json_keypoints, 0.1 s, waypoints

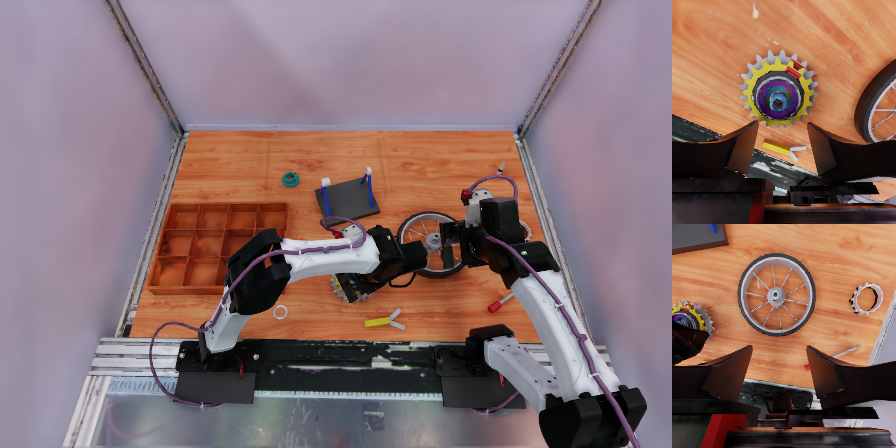R 216 -264 150, 61 12 -78, 19 -98 0, 87. L 169 -39 56, 35 22 -91, 53 -85 0, 80. Camera -181 8 936, 51 3 -86, 2 -100 -2
{"right": {"points": [142.0, -277.9, 243.9, 205.7, -211.1, 150.4, 225.9, -316.3, 150.4]}, "left": {"points": [127.0, -65.6, 165.4, 195.2, -81.5, 55.9, 142.2, 3.5, 56.3]}}

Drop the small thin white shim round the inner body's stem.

{"right": {"points": [142.0, -277.2, 244.6, 205.8, -210.7, 150.6, 225.5, -317.3, 150.9]}, "left": {"points": [120.4, -40.2, 210.4, 188.2, -55.3, 100.8, 135.7, 28.0, 101.1]}}
